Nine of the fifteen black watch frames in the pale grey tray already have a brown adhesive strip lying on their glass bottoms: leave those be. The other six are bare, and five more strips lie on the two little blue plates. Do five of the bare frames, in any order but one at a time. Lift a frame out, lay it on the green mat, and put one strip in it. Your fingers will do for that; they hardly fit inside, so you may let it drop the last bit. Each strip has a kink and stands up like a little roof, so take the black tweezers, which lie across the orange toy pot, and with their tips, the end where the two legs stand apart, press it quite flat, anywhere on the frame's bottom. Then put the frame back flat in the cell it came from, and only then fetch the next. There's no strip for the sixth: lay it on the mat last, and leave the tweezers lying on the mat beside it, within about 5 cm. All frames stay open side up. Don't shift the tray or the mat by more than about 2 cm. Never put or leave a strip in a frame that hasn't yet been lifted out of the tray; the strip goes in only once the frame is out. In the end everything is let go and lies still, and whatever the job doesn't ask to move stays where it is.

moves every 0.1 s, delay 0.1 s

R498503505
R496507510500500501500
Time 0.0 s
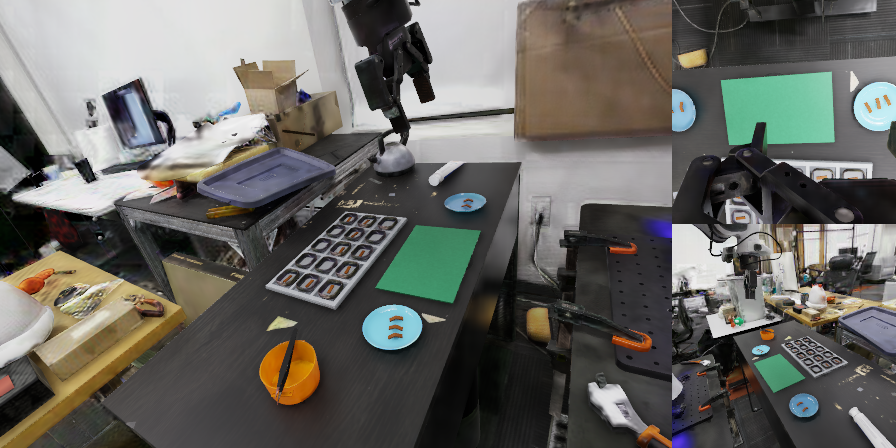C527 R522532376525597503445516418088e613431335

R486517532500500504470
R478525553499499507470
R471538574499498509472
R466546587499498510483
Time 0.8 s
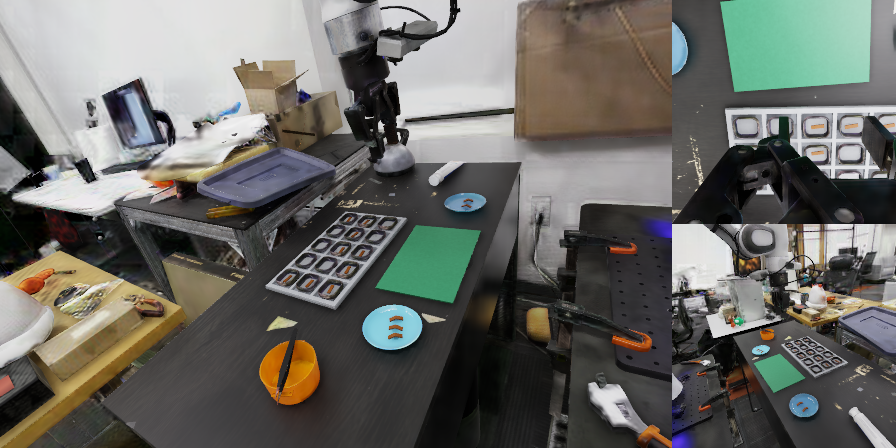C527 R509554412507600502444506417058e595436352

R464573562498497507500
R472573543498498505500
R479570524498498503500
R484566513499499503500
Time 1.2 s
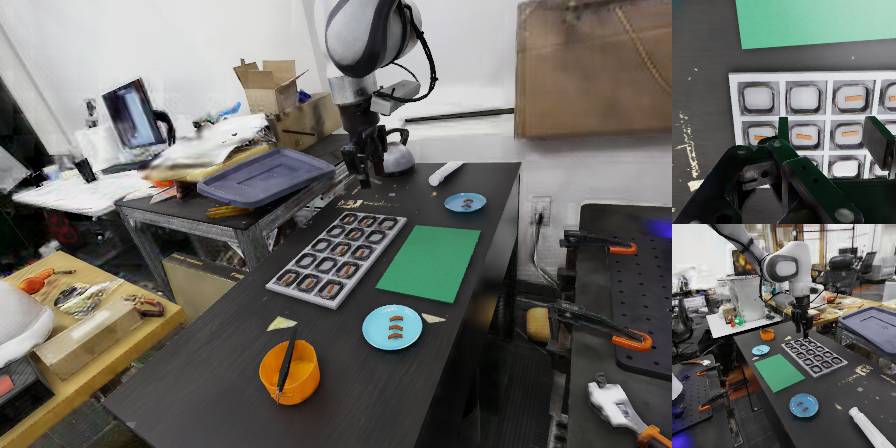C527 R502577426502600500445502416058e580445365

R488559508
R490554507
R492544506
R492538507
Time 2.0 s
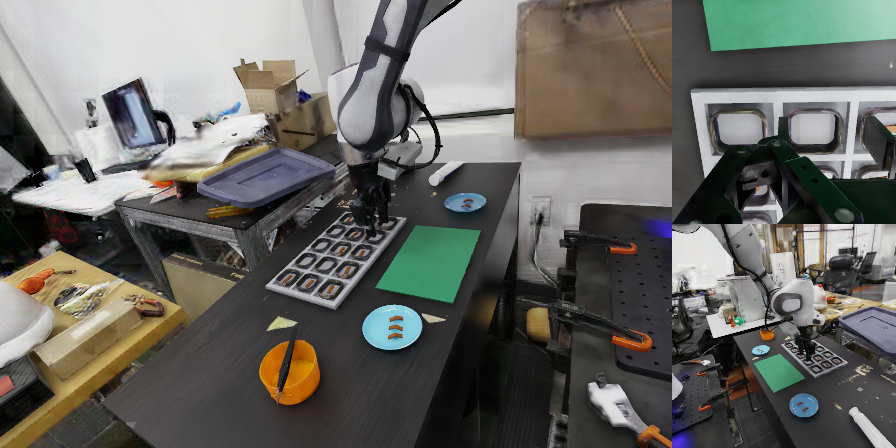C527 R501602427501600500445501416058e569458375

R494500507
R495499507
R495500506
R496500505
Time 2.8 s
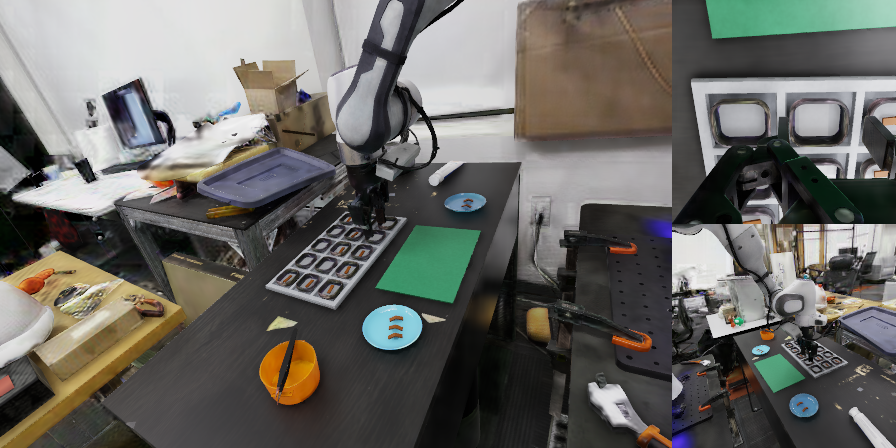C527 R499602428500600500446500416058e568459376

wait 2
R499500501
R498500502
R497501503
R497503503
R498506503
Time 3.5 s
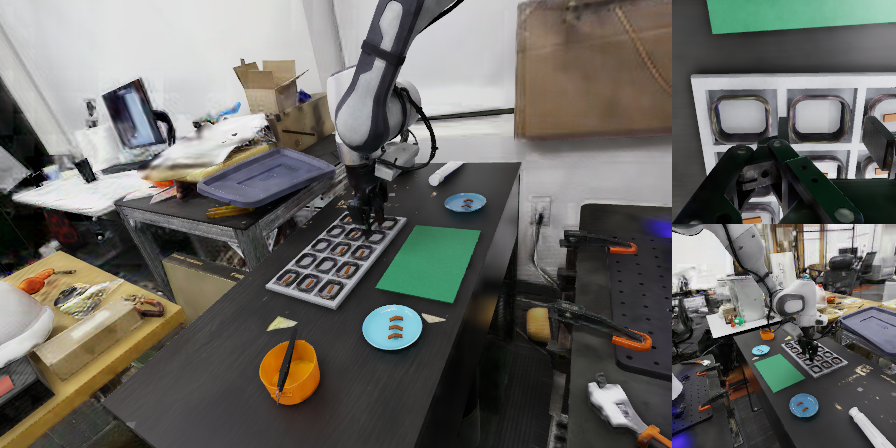C527 R498602429499600500446500416058e568459376

R499509502
R500511501
R500511501
R500510501
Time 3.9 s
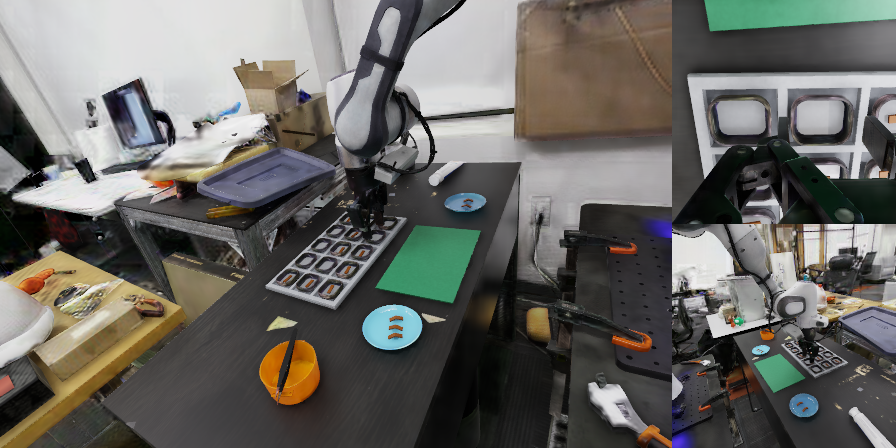C527 R498605429500600500446500416058e567461377

R500509501
R500506501
R500504501
R500502501
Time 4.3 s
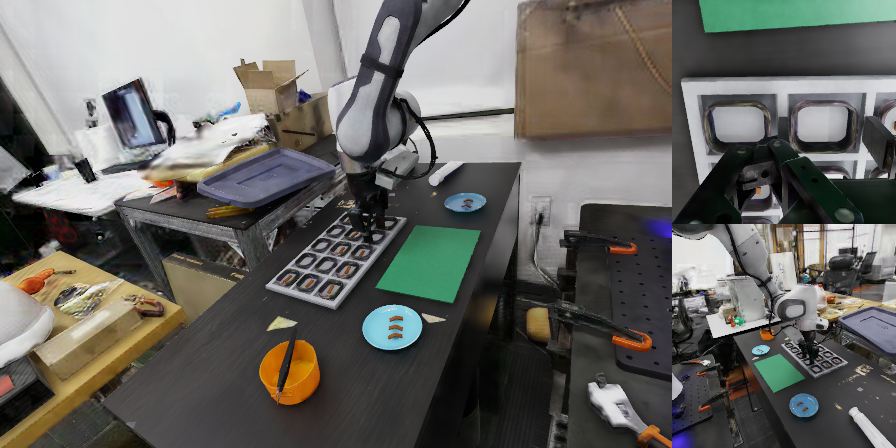C527 R498607429500600500446500416058e566462377

hold
hold
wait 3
R500500500500501499460
R500500500500501499460
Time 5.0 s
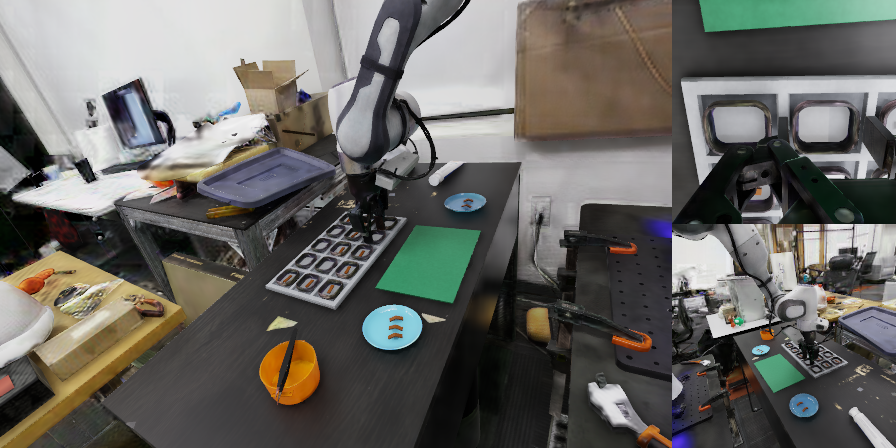C527 R498607430500600500446500416055e566462378

R501499498500501499460
R503499497500501499460
R503492496500500499460
R503485496500500499460
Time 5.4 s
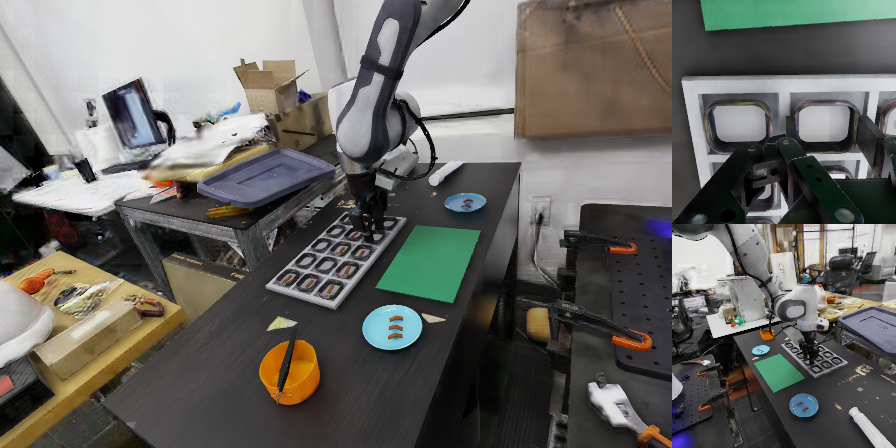C527 R498607430500600500446500416048e566462377

R509474493500494499490
R514464490500488499490
R530466480500473499490
R545471471499461498490
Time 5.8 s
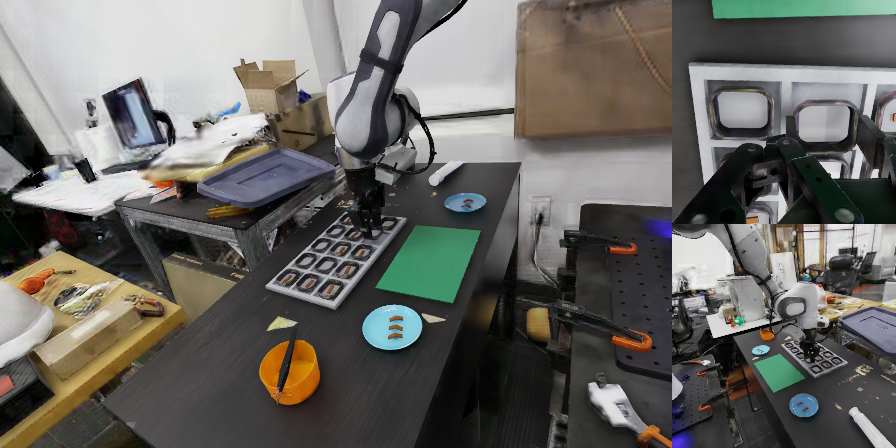C527 R498603430498600501455500411048e569459377

R558479463499451498490
R563485461500446498490
R563487460501443499490
R562488460501442500490
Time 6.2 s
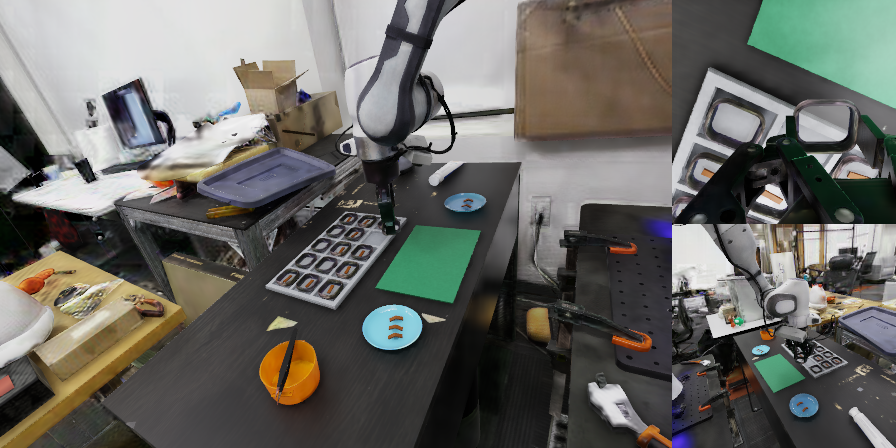C527 R510600423500600499497499400048e576453375

R561489460501442500490
R560489461502442500490
R552495466502451500490
R544501471502459501490
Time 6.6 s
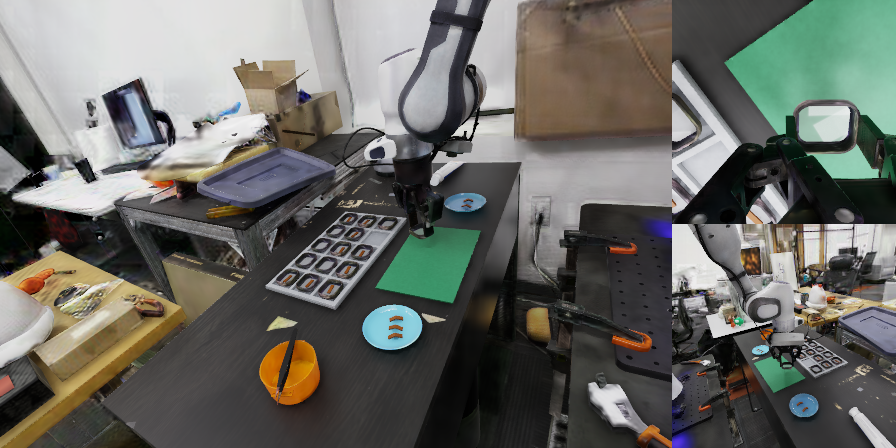C527 R525601414500600498552498415048e585447374

R530509479502474501490
R519514486502484501490
R511513491502492500490
R506513494501495500490
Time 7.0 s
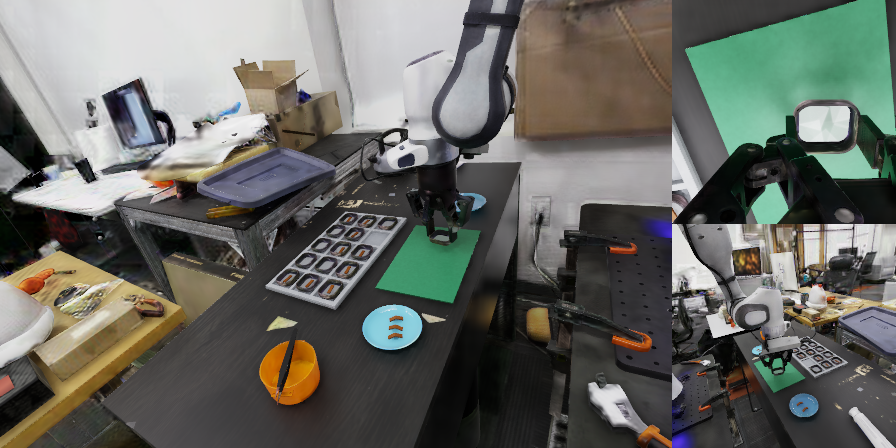C527 R534604409500600499573499432048e588446374

R504511495
R502508496
R501505497
R500503497
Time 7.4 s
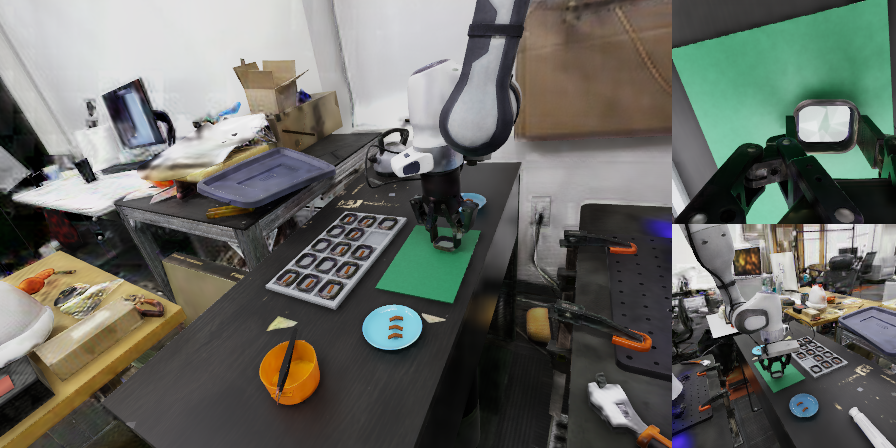C527 R535607409500600499574499433048e587447376

R500501498
hold
hold
hold
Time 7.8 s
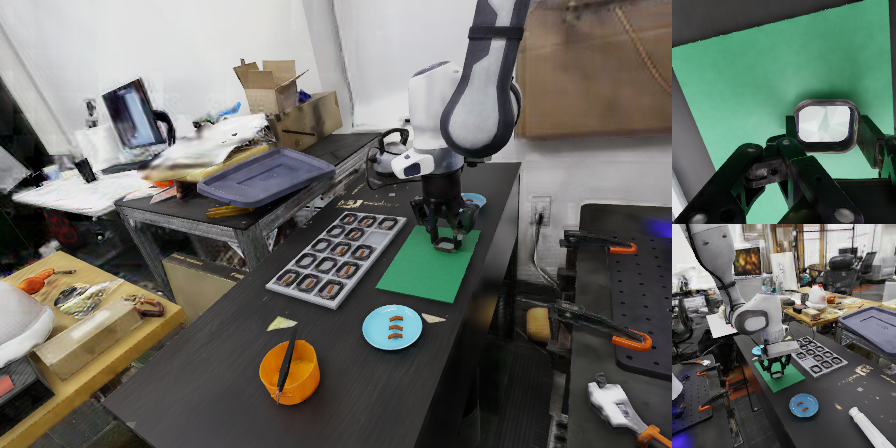C527 R535608409500600499574499433048e586448376

hold
R500500498
R501500498
R501500498
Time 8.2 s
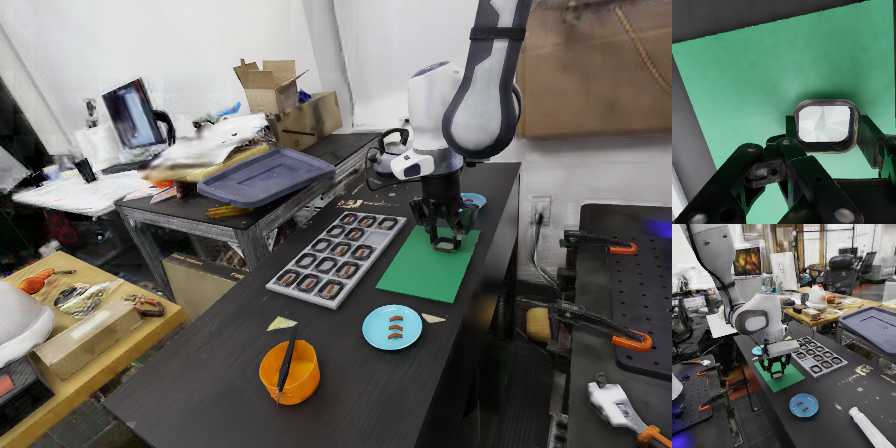C527 R534608409500600500575500434048e586448376

R501500498
R501500498
R501500498
R502499498
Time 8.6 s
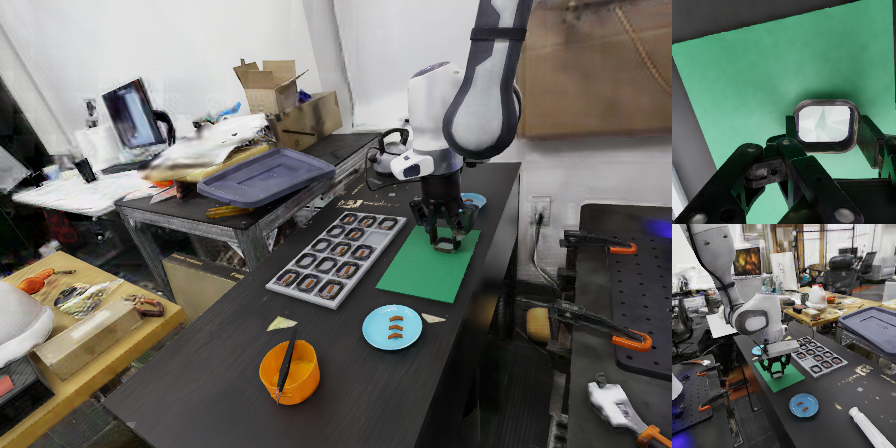C527 R534608408500600500575500434048e586448376

R502499499
R502499499
R502499499
R501499499
R501499499
hold
R501499499
R501499499
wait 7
R500500500500500500518
R500500500500500500518
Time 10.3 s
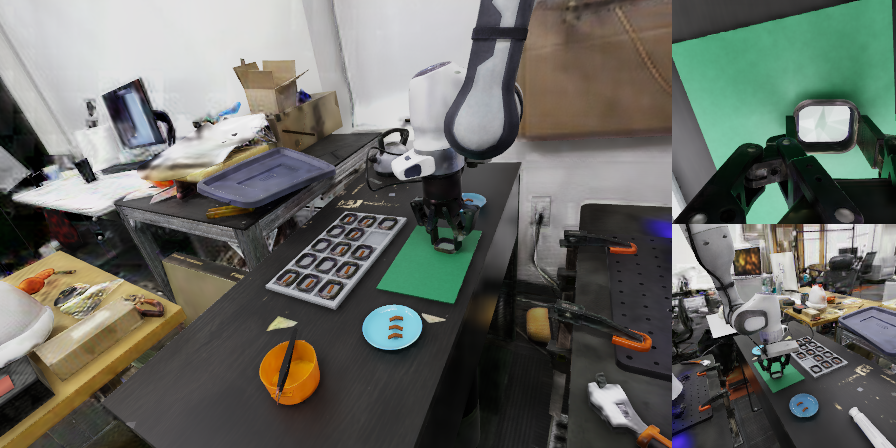C527 R535608408500600500575500434048e586447376

R500499500500500500518
R499499501500500500512
R500498501
R501497500
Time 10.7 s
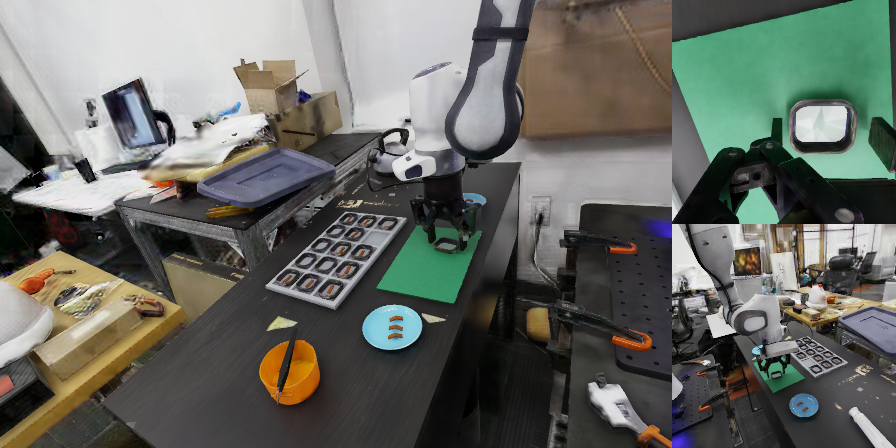C527 R535608408500600500575499434066e586447376

R501490500
R501484500
R505473507500506500500
R511464514500511500500
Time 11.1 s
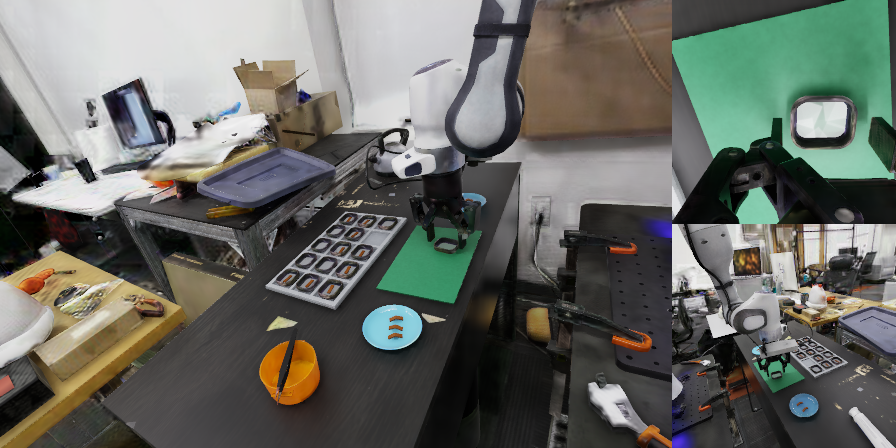C527 R535605408500600500574500433066e588446374

R522465533500524499460
R531470549500534499460
R538481562499544499460
R540491570499550500469
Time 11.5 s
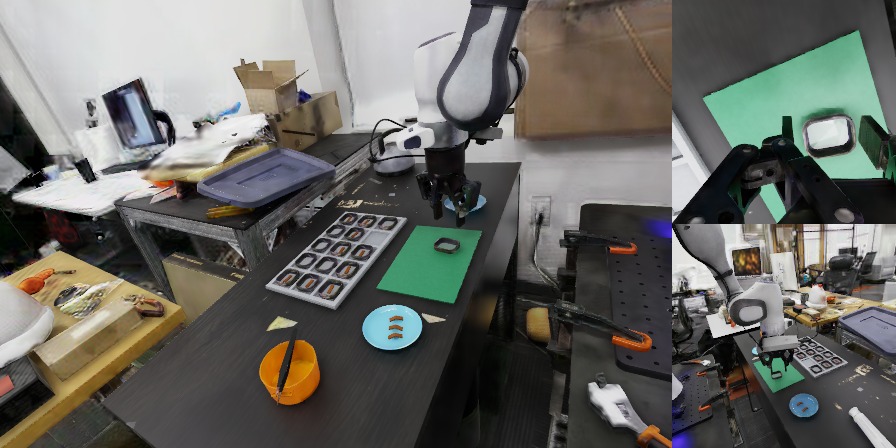C527 R542596419500600501551501414042e594442371

R539498575499553500479
R537502576498554500490
R532506572498551500500
R528510568497548500500
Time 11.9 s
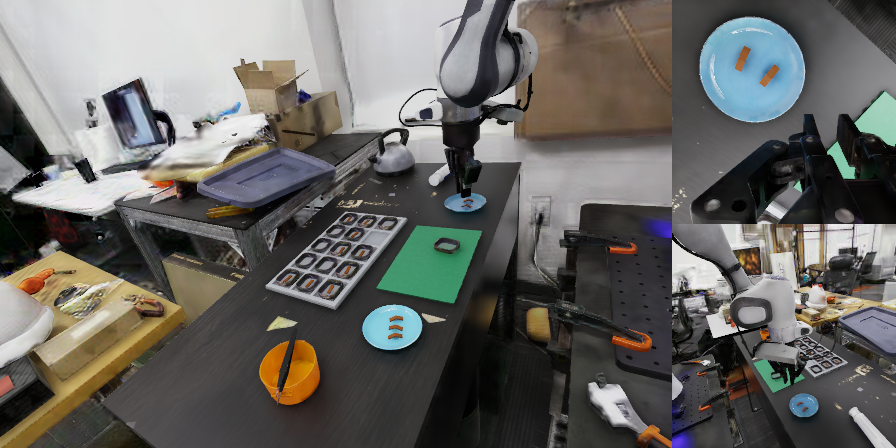C527 R554593438500600502506502400021e597442373

R518516551497536500500
R509521536497524500500
R501525521497514500500
R497528512497508500500
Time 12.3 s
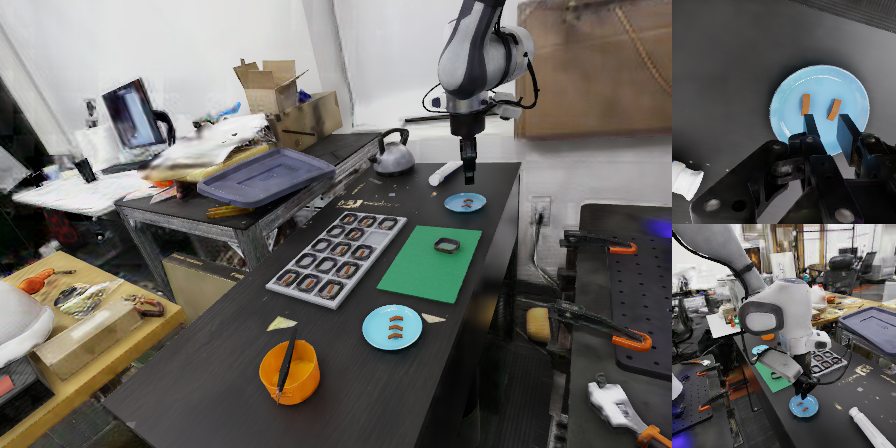C527 R561595452500600502470502404021e597446379

R497525509498504500500
R497522509
R497517509
R497513510
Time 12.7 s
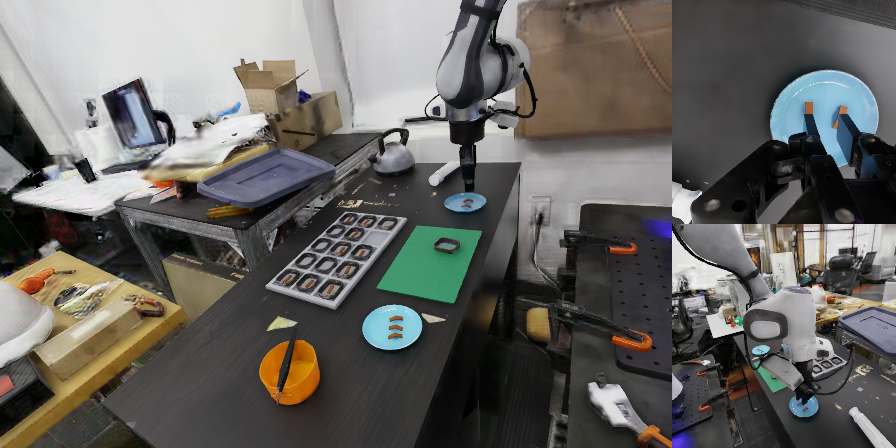C527 R561599452501600499468500405021e596448382

R497510510
R497509510
R497509510
R498508509
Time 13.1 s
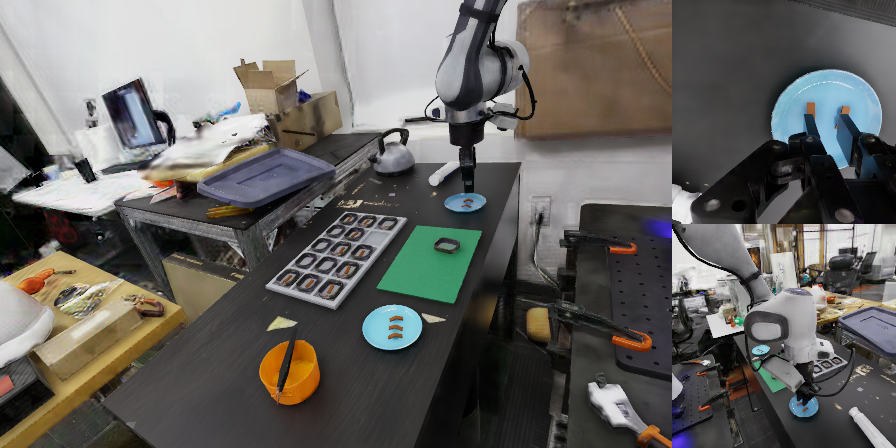C527 R561600453501600500468500405021e595449383

R498507506
R499504503
R499501501
hold
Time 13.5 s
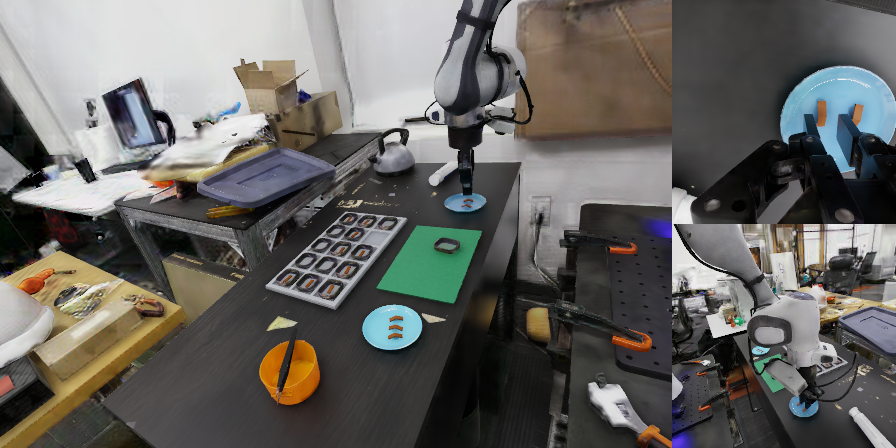C527 R560603455500600500467500406021e595451386

R499497499
R500497498
R500498498
R501498498
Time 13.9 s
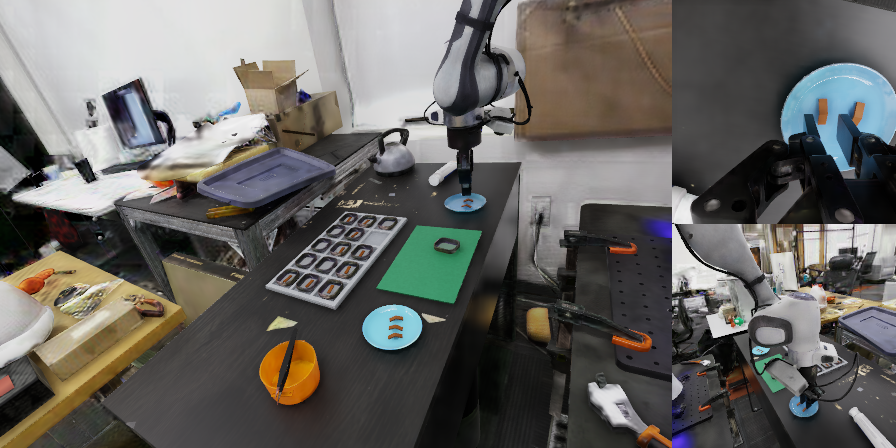C527 R560602455500600500467500406021e594451386

R501498498
R502498499
R501498498
R501498498
R501498498
R501498498
R501498498
R501498498
R501499498
R501499498
R501500498
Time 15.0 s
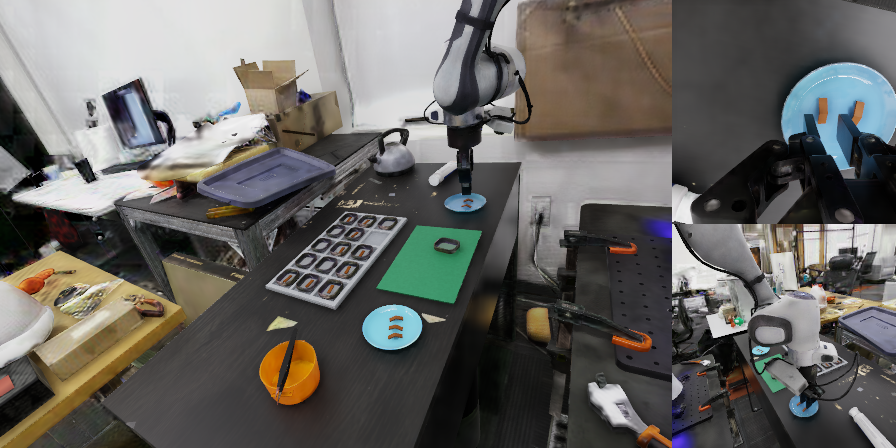C527 R560602455500600500467500406021e594451385

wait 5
R499503502
R497506504
R497509504
R497512504
R497515504
R497518504
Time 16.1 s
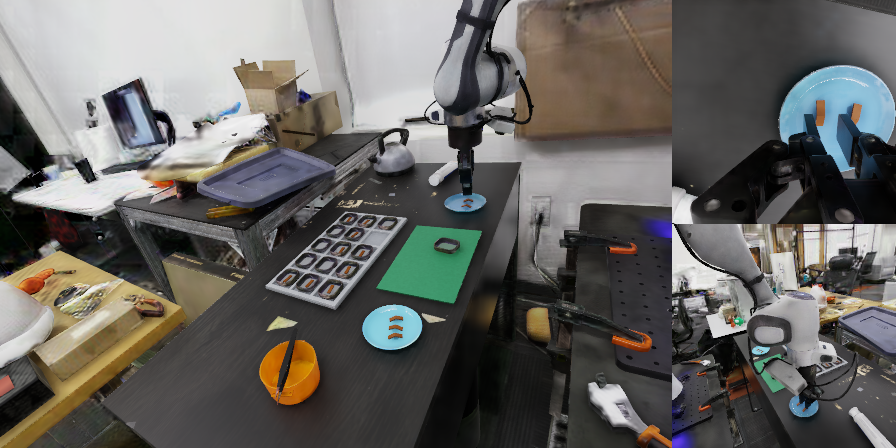C527 R560602454500600500467500406021e594451385

R497518505
R496518506
R496516507
R496514507
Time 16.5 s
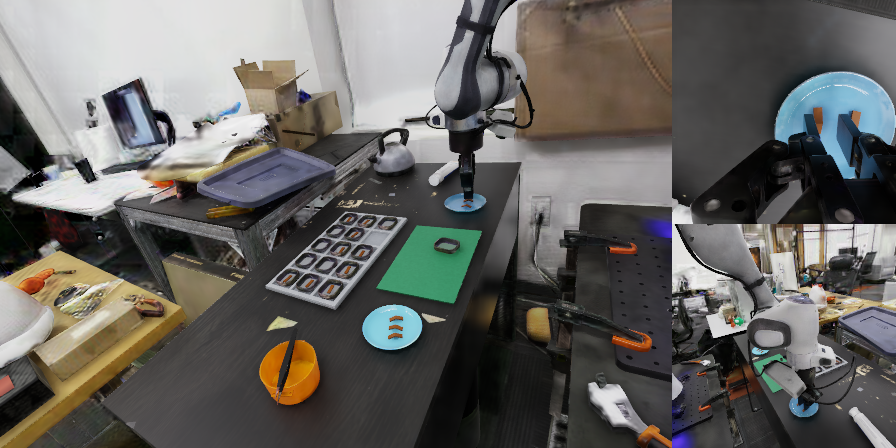C527 R561605453501600499467499406021e594452386

R496512508
R496510508
R496509508
R496509508
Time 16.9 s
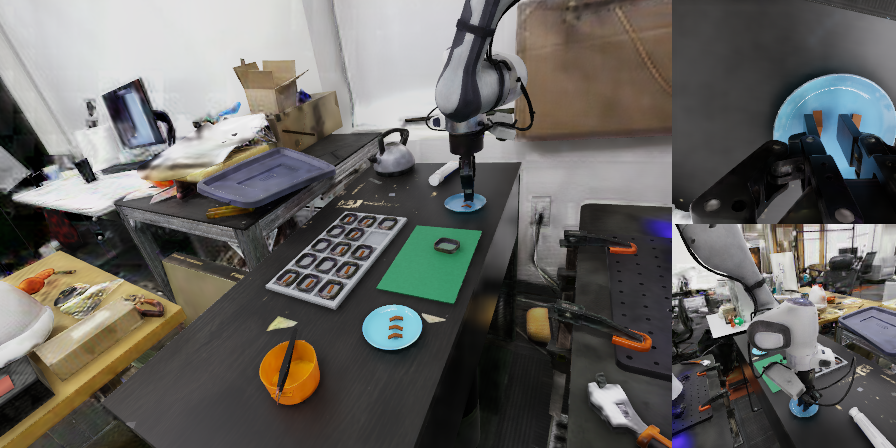C527 R561606453501600499467499406021e594452387

R496509508
R497509508
R497507506500499500478
R498504504500499500478
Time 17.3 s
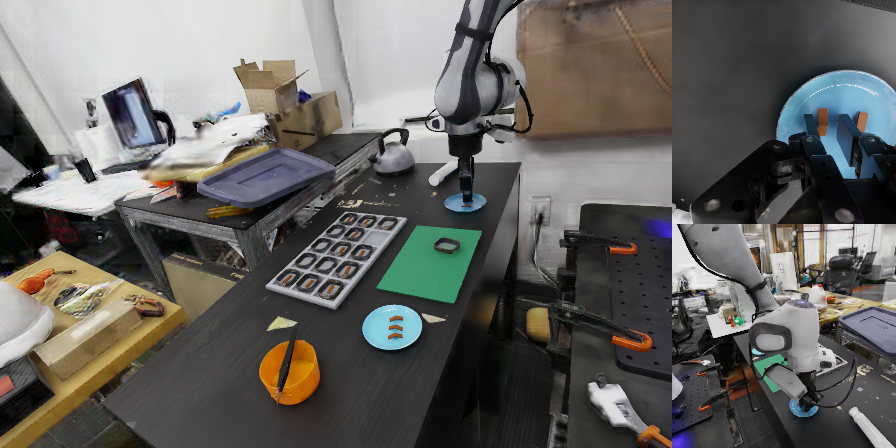C527 R560608454500600499467500406019e593454388

R500500502500499500481
R501497499500499500492
R502491498500499500494
R502485497500500500494
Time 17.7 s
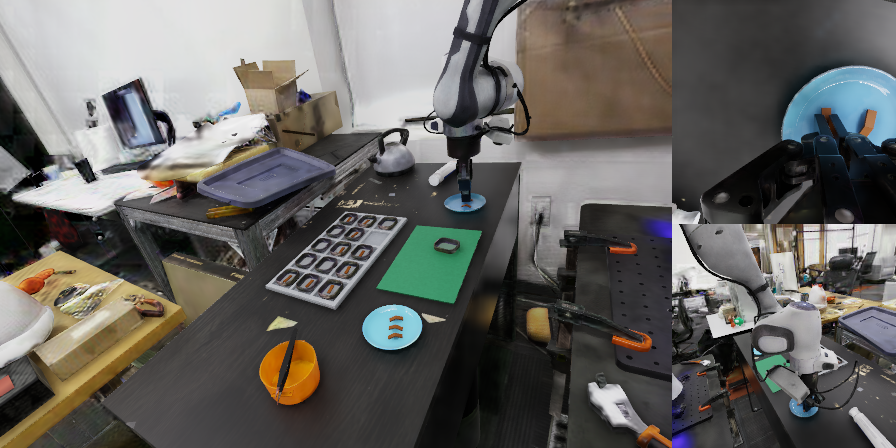C527 R559608455500600500468500405006e593454389

R498473490500502500494
R494461482500503500494
R483459460499508499494
R475461438498514499494
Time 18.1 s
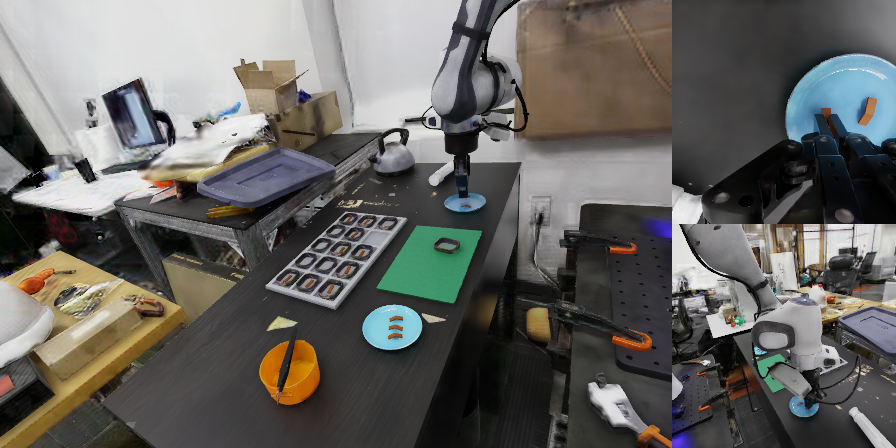C527 R557604456499600501467501406006e593453387

R468470418498518499494
R466479408498520499494
R467484406498521499494
R468487409499522500494
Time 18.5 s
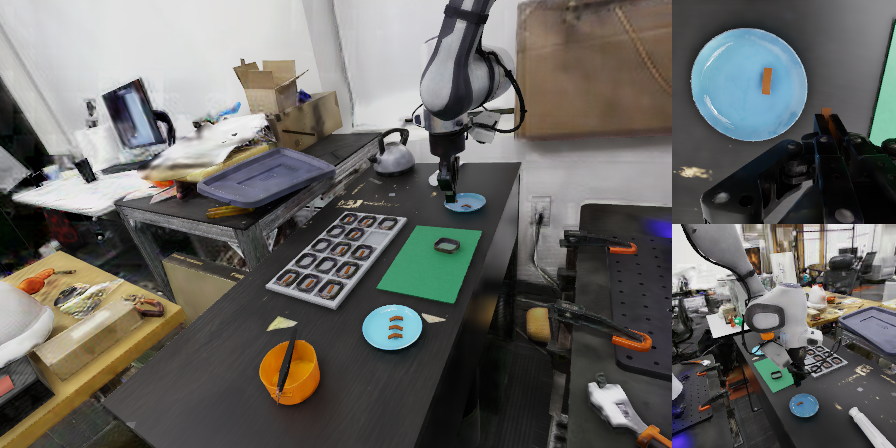C527 R543599434500600500452500412006e589446375

R474490421500520500494
R479492431500519500494
R490498452501514500494
R499504470501510500494
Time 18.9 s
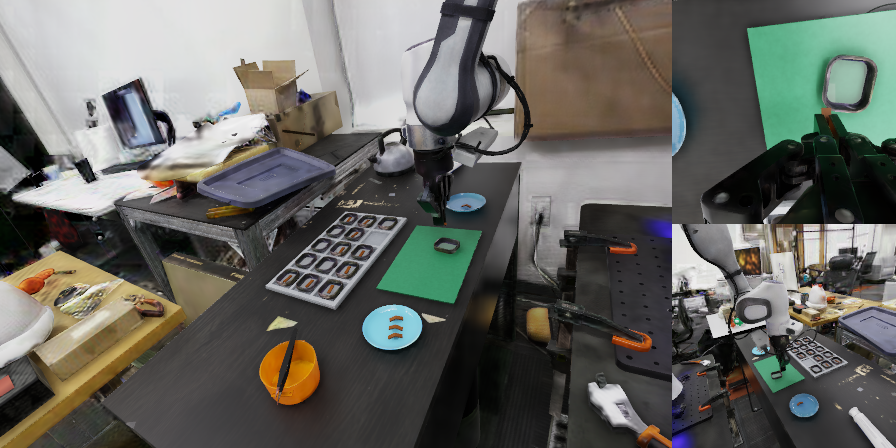C527 R533599415500600499440499420006e586444368

R507510485501507500494
R511515493500505499494
R510516496500503499494
R508515496
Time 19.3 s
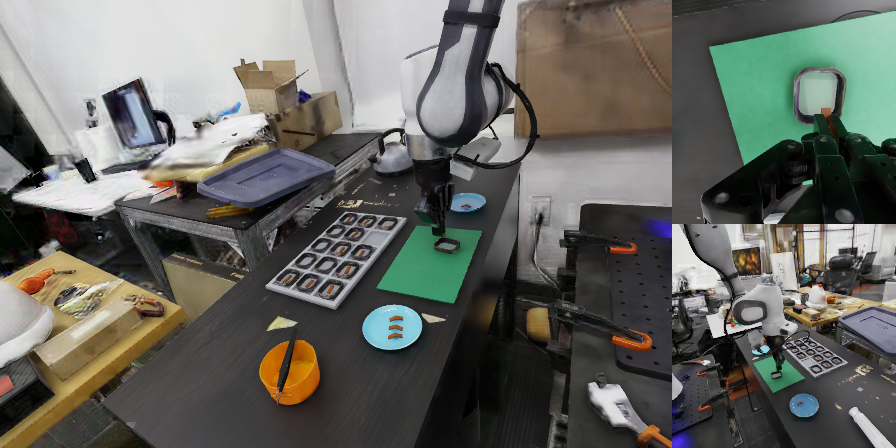C527 R532602410500600500436500423006e583444367

R506509496
R505504496
R504500497
R503498498
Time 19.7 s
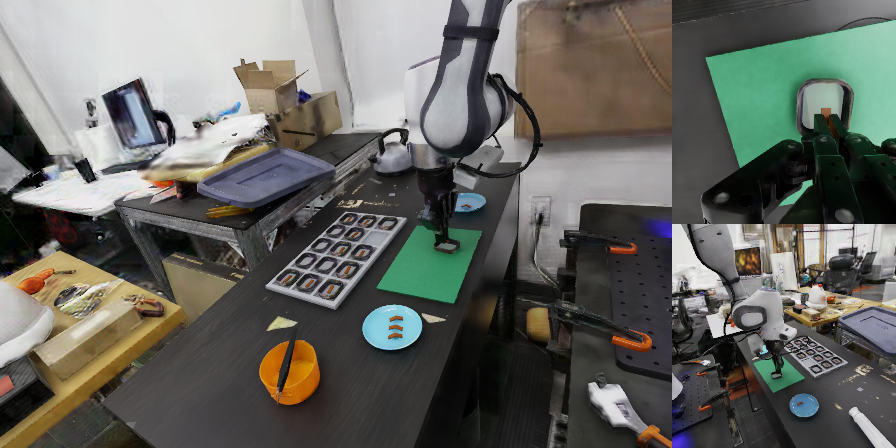C527 R533605410500600499436499423006e582446369

R503498498
R503498498
R503498498
R503498498
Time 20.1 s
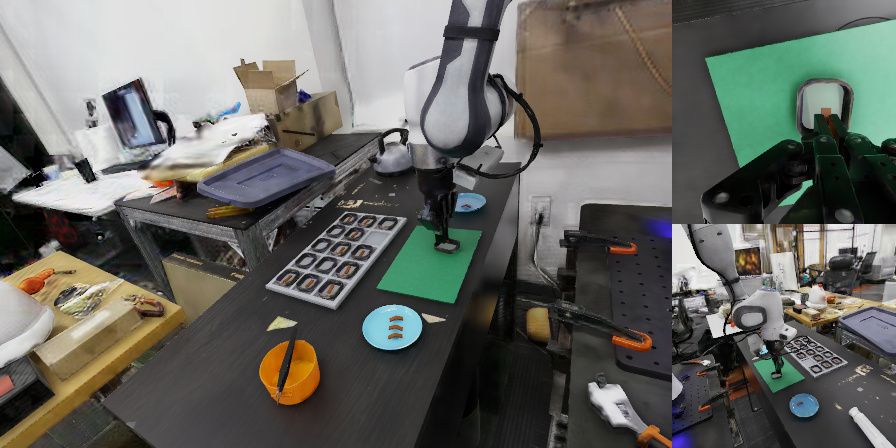C527 R533605410500600500435500424006e582446369

R503498498
R503498498
R503498498
R503498498
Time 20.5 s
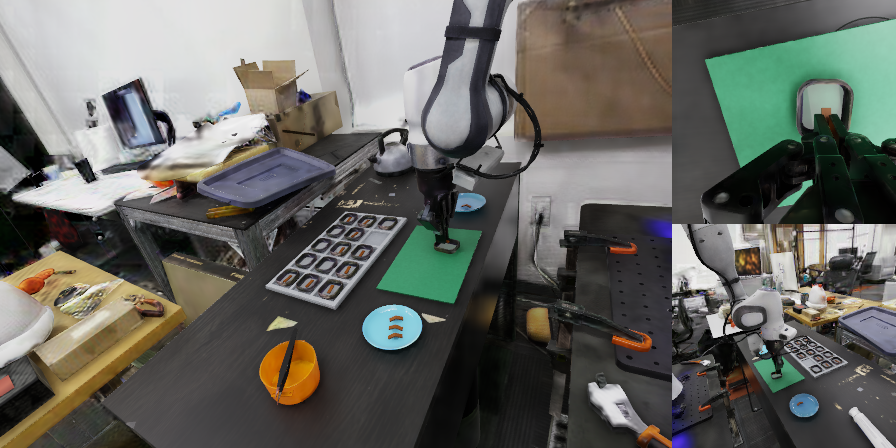C527 R533605410500600500434500424006e582446369

R503497498
R502497499
R501497499
R501497500
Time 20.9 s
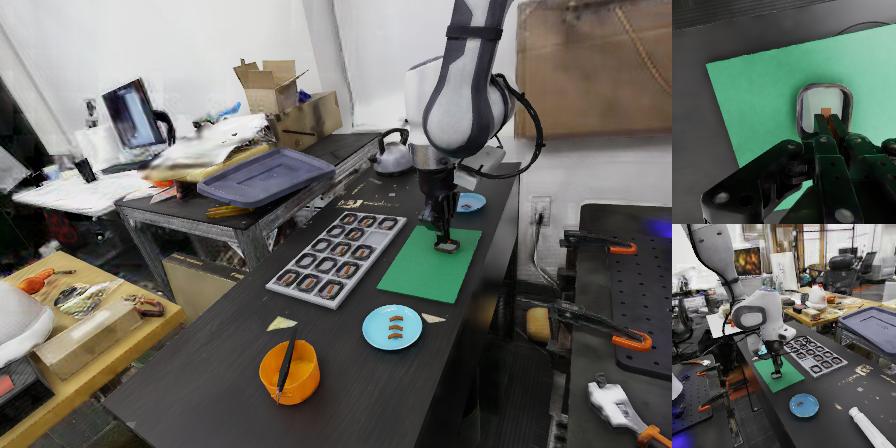C527 R534605409500600500434500424006e582446369

hold
hold
hold
hold
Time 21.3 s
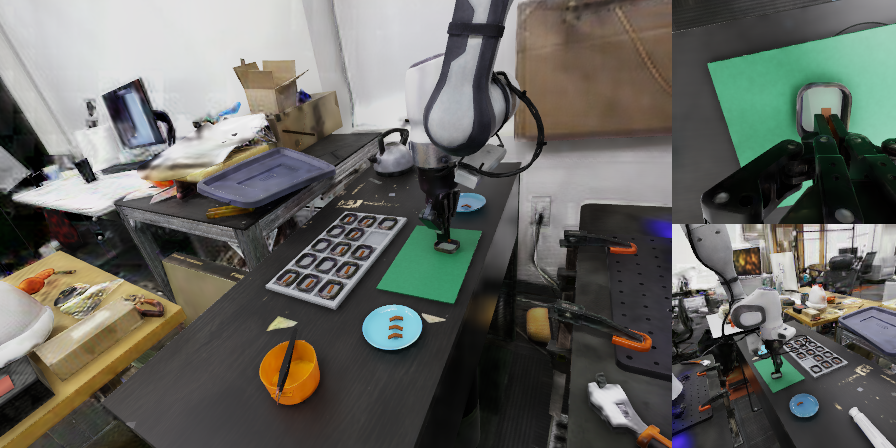C527 R534604409500600500434500424006e582445368

hold
R500503500500502500494
R500504500500503500494
R500505499500503500494
R500505499
R499505499
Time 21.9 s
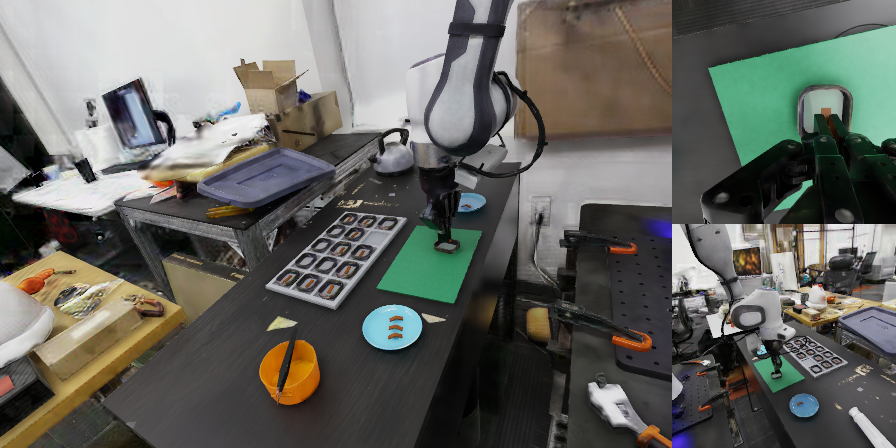C527 R534604409500600500433500426006e582445368

R498505500
R497504500500501500514
R497503501500501500506
R497503501500501500506
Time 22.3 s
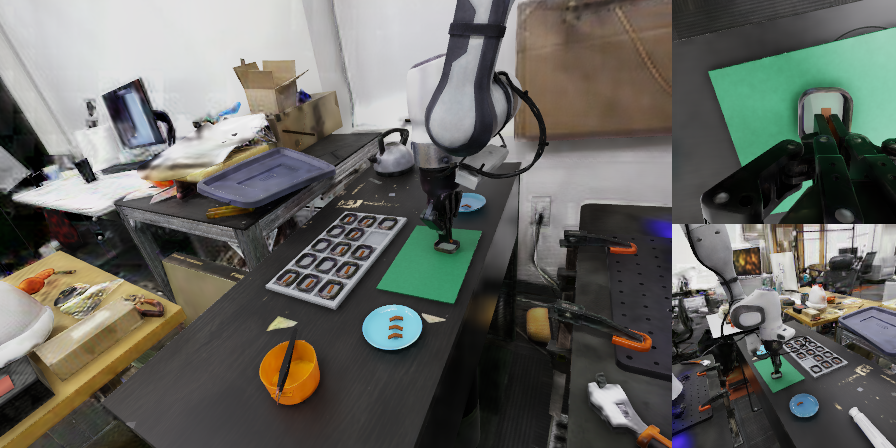C527 R535605409501600500432500426008e582445368

R497503501
R497495500
R497488500
R489472492498503498500
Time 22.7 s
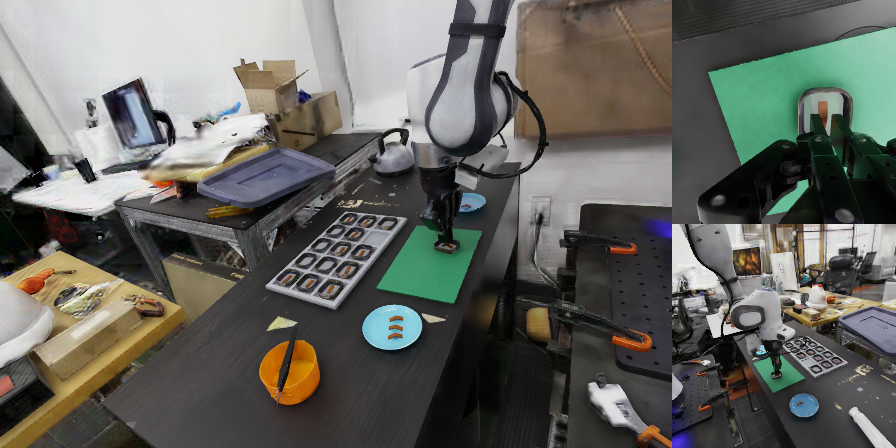C527 R534604409500600500432500427011e583444367

R481456483496506496500
R463446464490512492516
R446442448486517489516
R433454436482521487514
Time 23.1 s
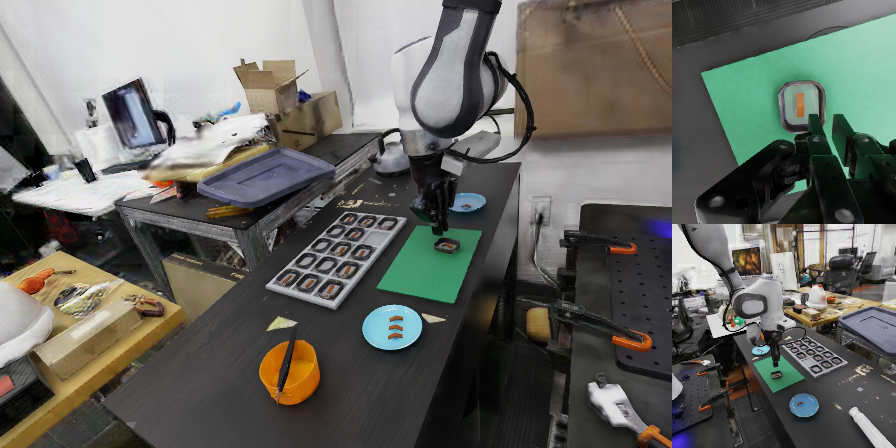C527 R528593402507600493425501434024e585441362

R427470430480523487500
R426487430478524487500
R426500431476524488500
R424508433474524489500
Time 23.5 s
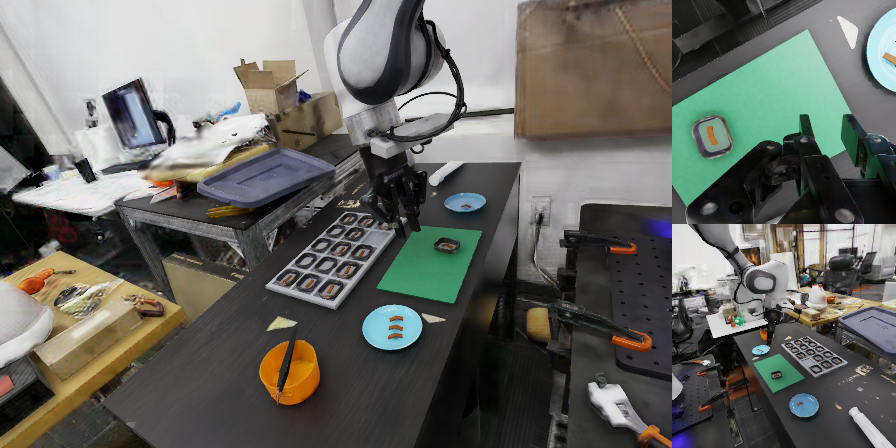C527 R512583384514596476413501450028e582441358

R422510433473525490500
R420509432472525491500
R418507430471524493500
R417505429471524495500
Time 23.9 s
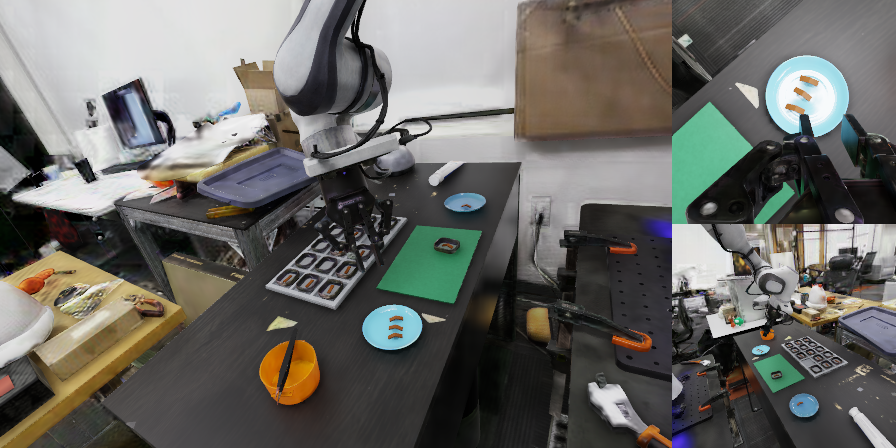C527 R490584362512585448403500477028e569451363

R417503429471524496500
R422502433472523498500
R427500437473521499500
R443504453479516500500
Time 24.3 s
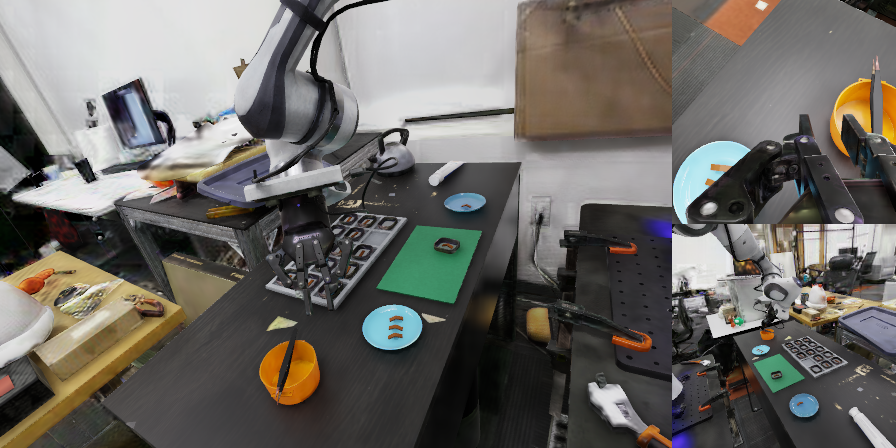C527 R470585342500569428400500500028e560461367

R456508468485512501500
R470514483490508501500
R477517491494505501500
R482515494495504501500
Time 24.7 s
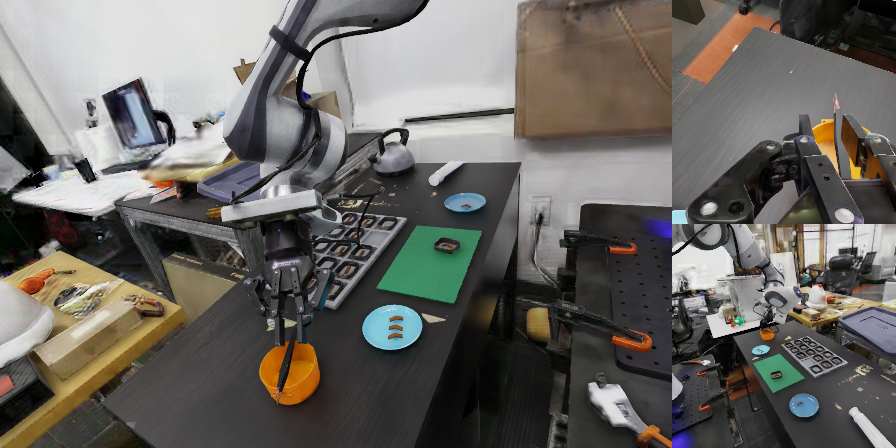C527 R464587335495562421400501507028e556467369

R483513495496503502500
R484508495496503502500
R484504495497502502500
R485501495497502503500
